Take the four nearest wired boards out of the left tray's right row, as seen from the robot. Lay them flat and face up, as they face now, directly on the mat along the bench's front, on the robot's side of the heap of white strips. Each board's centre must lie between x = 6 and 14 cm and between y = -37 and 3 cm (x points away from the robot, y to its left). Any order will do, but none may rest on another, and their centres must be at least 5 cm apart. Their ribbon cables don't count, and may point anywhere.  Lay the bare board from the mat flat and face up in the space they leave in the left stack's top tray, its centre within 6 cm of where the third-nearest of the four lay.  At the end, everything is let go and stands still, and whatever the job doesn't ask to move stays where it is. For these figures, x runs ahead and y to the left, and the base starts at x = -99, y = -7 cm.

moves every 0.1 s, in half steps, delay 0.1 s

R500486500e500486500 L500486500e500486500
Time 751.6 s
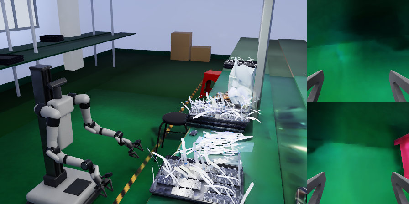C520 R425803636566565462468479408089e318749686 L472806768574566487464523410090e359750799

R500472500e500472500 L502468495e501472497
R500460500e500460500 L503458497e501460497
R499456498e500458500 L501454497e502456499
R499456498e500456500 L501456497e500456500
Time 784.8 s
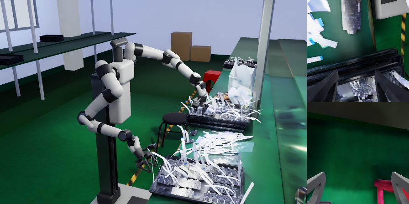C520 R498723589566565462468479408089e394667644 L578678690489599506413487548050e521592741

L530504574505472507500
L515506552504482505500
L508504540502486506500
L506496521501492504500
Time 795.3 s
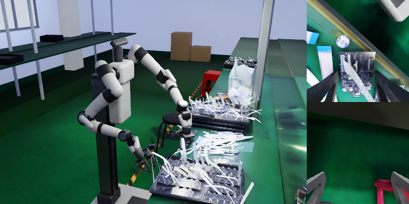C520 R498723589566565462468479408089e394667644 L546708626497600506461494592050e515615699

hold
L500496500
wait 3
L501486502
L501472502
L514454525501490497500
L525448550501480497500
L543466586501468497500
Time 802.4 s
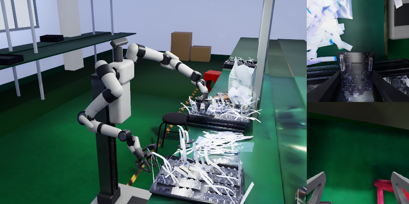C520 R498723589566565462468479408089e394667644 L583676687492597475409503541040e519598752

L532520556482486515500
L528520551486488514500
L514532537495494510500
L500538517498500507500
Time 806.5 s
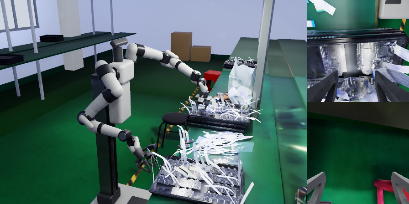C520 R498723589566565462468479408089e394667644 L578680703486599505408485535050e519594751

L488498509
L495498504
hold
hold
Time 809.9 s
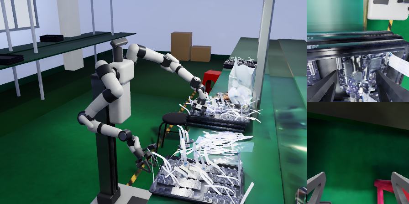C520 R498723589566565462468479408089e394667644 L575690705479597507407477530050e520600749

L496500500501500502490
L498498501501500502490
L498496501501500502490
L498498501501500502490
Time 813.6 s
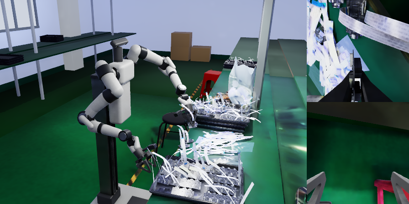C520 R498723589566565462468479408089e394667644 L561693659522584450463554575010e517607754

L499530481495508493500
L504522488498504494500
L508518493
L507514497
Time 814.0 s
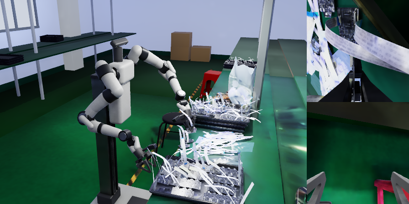C520 R498723589566565462468479408089e394667644 L560699657522583448467557576010e518613751

L507510497
L509508496
L509508496
L509506496
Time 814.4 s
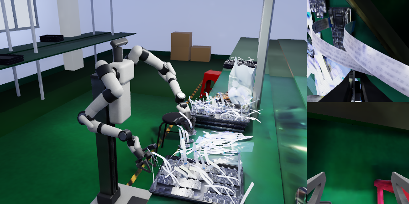C520 R498723589566565462468479408089e394667644 L560703657522583448467556576010e518615750

L509504496
L509498496
L511494496
L512490498
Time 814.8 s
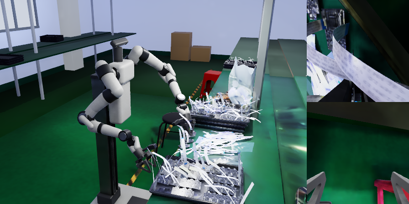C520 R498723589566565462468479408089e394667644 L560705657522583448467556576010e518616750

L512490498
L512490498
L512490498
L510492498
L506494498
L503494497
L502496499
L502496499
L502496499
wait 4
L504504499
L506510498
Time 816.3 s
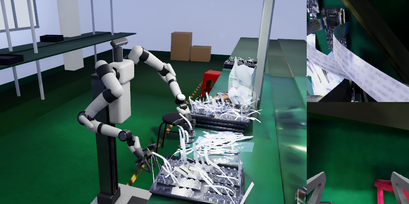C520 R498723589566565462468479408089e394667644 L560705657522583448467556576010e518616749

L507512497
L503508497
L497504499
hold
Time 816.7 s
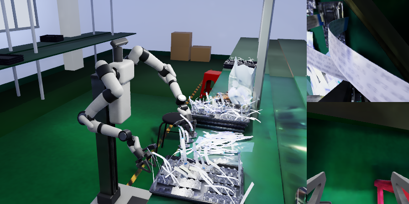C520 R498723589566565462468479408089e394667644 L562706656522583449468556576010e518617748

hold
hold
L498494501498500501521
L498490501498500501521
L495490510498500501515
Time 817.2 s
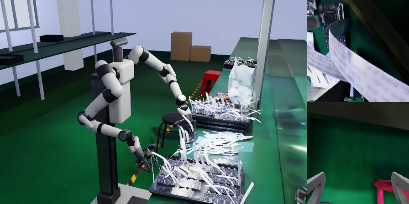C520 R498723589566565462468479408089e394667644 L561706656522583448468557576028e518617749

L491492522
L490498529
L493498526
L489502521
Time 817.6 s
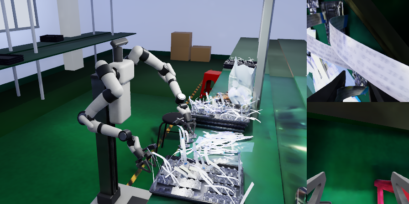C520 R498723589566565462468479408089e394667644 L561704659523582447468558575030e517615751

L488502519
L490500519
L490500519
L492500518
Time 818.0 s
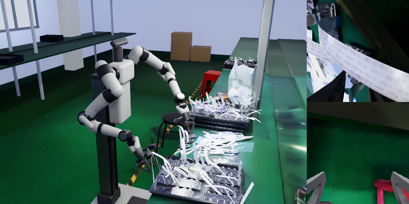C520 R498723589566565462468479408089e394667644 L560704662523582447468558575030e517614753

L493502511
L494502507
L495502504
L495502504
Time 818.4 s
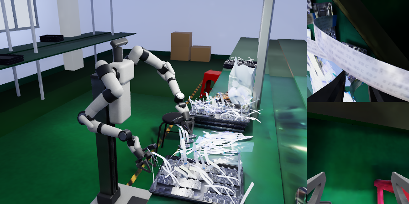C520 R498723589566565462468479408089e394667644 L559704663522582447468558575030e516614754

L495502504
L496502506
L497500503
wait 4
L500486504503494503519
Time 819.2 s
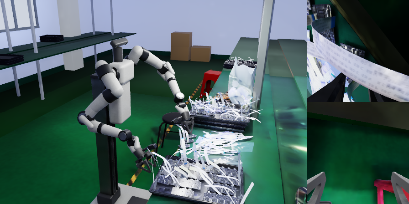C520 R498723589566565462468479408089e394667644 L559704663522582447468557575030e516613755

L500472504507490506519
L500440511513480512512
L502416516518472515500
L506402528522466518500
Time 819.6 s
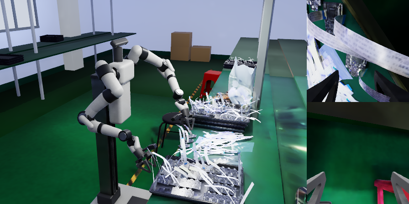C520 R498723589566565462468479408089e394667644 L558694664522587456453549573048e516607757

L512402538523462521500
L525426566523460521500
L540442583522462519500
L544468601523462521500
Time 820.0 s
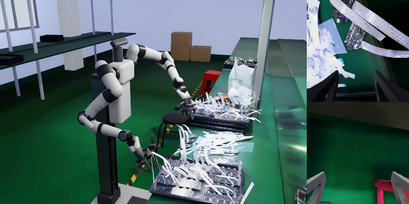C520 R498723589566565462468479408089e394667644 L560680676516596476429528564048e515596760

L545480603520462520500
L545492603520462518500
L541498598520464518500
L532502580516470515500
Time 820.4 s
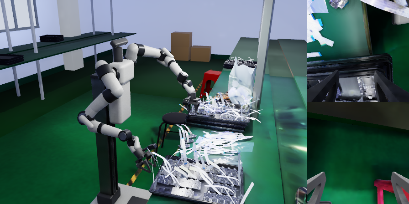C520 R498723589566565462468479408089e394667644 L567679696506600493412509546048e513591762

L525504566513476512500
L515502541508484510500
L515498529505488507500
L508496510501494504500
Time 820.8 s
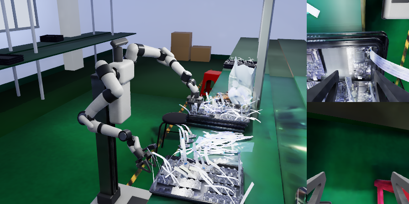C520 R498723589566565462468479408089e394667644 L570680706500600500407500536048e513591762

L505496502
L502496499
L503496501
L503498501
hold
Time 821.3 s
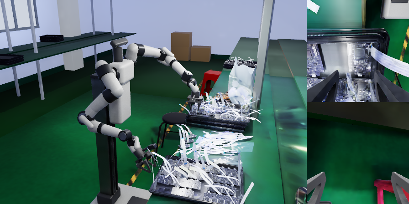C520 R498723589566565462468479408089e394667644 L571680706500600500406500535048e513591762

L503498501
hold
hold
hold
L495512493500500500462
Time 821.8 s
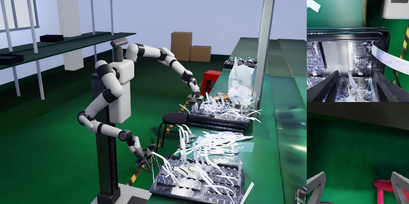C520 R498723589566565462468479408089e394667644 L571680706500600500406500534048e513591762

L491526488500500500462
L489538481500502500475
L489540481499502498495
L491534488
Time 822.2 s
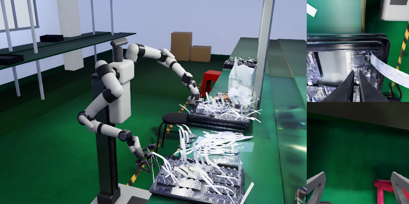C520 R498723589566565462468479408089e394667644 L569685703499600499406499534008e514594761

L495530498
L498524501
L501522502
L507514495
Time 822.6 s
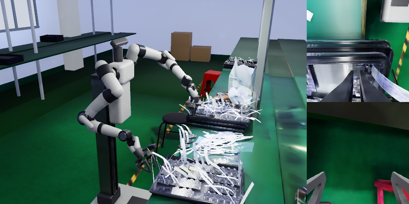C520 R498723589566565462468479408089e394667644 L569689703499600499406499533009e515596760

L514508493
L518506491
L514508493
L503494497503502501500
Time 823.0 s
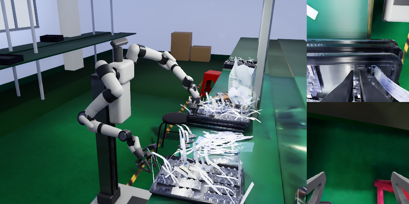C520 R498723589566565462468479408089e394667644 L572689703500600500405500533009e516597759

L494480502501500502500
L496468512500490500500
L499460520499480498500
L503474518501486497500
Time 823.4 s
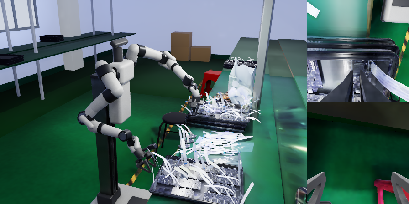C520 R498723589566565462468479408089e394667644 L571685705498600500403498526009e515596759

L504486505
L500496496
L500496496
L500496496
L501496497
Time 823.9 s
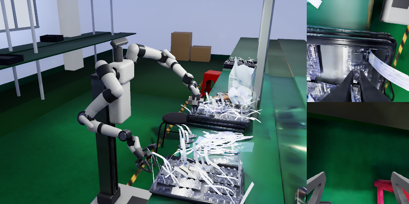C520 R498723589566565462468479408089e394667644 L571684705499600501403499524009e515594760

hold
hold
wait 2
L501508502500506500540
L501516502500512500540
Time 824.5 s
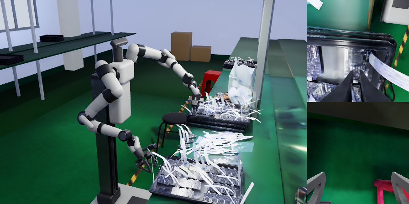C520 R498723589566565462468479408089e394667644 L572684705499600500403499525022e515594760

L501522504500510500533
L503524507501504502513
L500520506501502502505
L499516503
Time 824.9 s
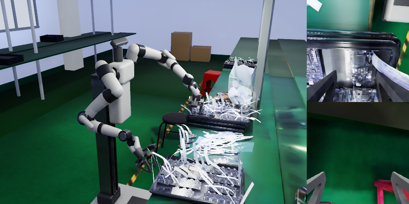C520 R498723589566565462468479408089e394667644 L573686706500600500404500529054e515595760

L499516496
L497520499
L498522501
L500518500
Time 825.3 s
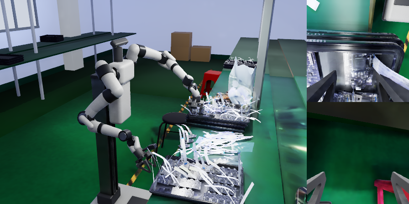C520 R498723589566565462468479408089e394667644 L573689706500600500404500529054e515597760

L499512498
L499508498
L499506498
L500506500
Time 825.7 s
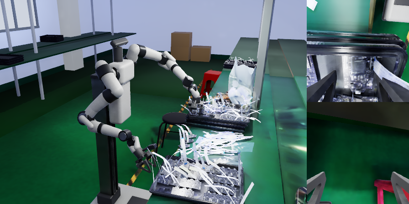C520 R498723589566565462468479408089e394667644 L572690706500600500404500529054e515597759

L500504500
L500504500
hold
hold
hold
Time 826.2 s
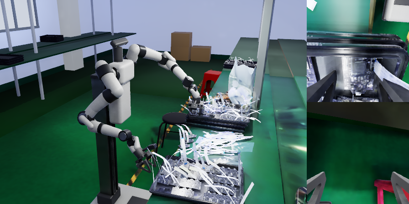C520 R498723589566565462468479408089e394667644 L573690706500600500404500530054e515598759

hold
hold
L498504501
L496506501
L496504501
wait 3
L499500503500500500495
L499498503500500500495
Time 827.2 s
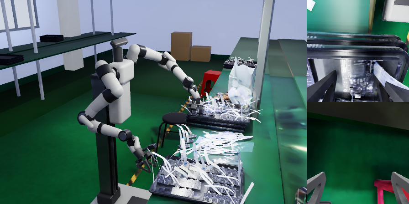C520 R498723589566565462468479408089e394667644 L572691706500600500404500530053e515598759

L498498501500500500490
L498498501500500500490
L499498498500500500490
L499498498500500500490
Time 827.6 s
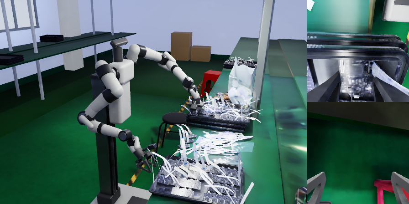C520 R498723589566565462468479408089e394667644 L572691706500600500404500530041e515598759

L500498500500500500495
L499492498485500506495
L498488494472500511495
L497486497464498513505
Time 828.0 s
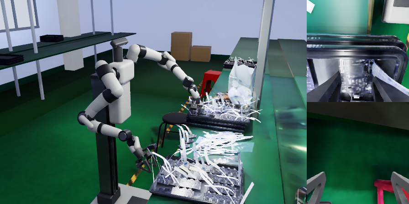C520 R498723589566565462468479408089e394667644 L572691705496600491405499531040e514598762

L499486496466498511500
L498484494466498511500
L500482496467498510500
L499462481491498504500
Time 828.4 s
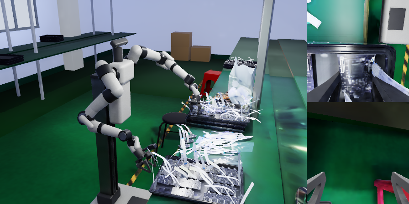C520 R498723589566565462468479408089e394667644 L570688703489594468405499531040e512598766

L497440469515498494500
L493440436520502490500
L491462418514506493500
L485488425514504497500
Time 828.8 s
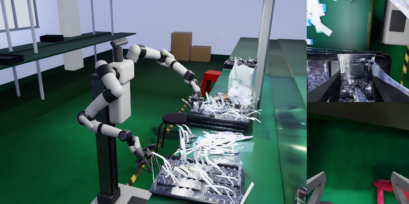C520 R499723589566565462468479408089e394667644 L571678694495597477404502529040e513595763

L479498427515504499500
L483492421516506496500
L490488421515504494500
L494522449516502496500
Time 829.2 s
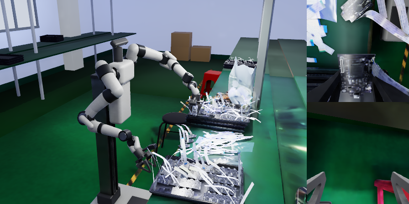C520 R499723589566565462468479408089e394667644 L567679680496599487405501532040e518597752

L497554474518502496500
L496570491518502497500
L493574494513500500500e509548467
L496566495506500500500
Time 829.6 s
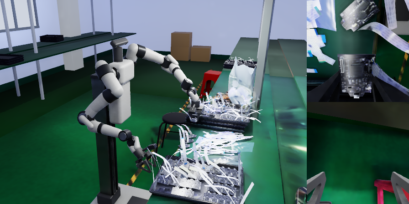C520 R498723589566565462468479408089e394667644 L567690676500600498406501535040e521603743

L496562501504498500500
L503536501
L505526496
L505524496
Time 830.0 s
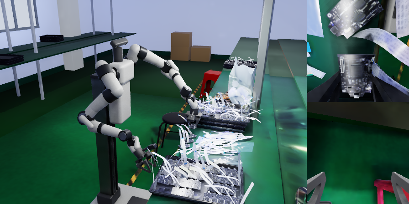C520 R498723589566565462468479408089e394667644 L566699677499600500406499534040e521609740

L504528499
L502524499
L504516499
L503514497
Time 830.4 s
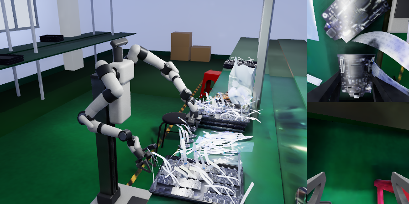C520 R498723589566565462468479408089e394667644 L565705677499600501406499534040e521612739

L505514496
L505514496
L505512496
L505504496
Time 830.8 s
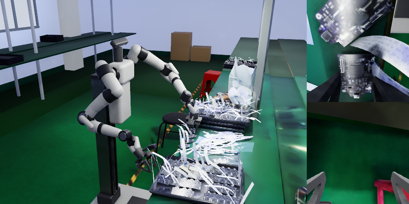C520 R498723589566565462468479408089e394667644 L565708677499600501406499534040e521614739

L507498495
L507496497
L507496497
L507496497
L507496497
